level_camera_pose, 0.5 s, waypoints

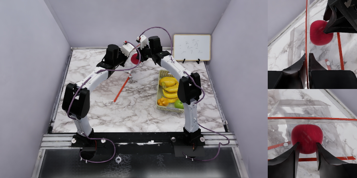R 44 774 698, -63 49 60, 66 -6 75, 33. L -41 741 651, 53 36 76, 74 24 -63, 2. Camera 951, 1 87 49, 100 -1 0
R511694424437549560566494575033 L490685413553536576574524437002

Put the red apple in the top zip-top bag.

R510699425437550559566495575032 L490685413554536576573524437000
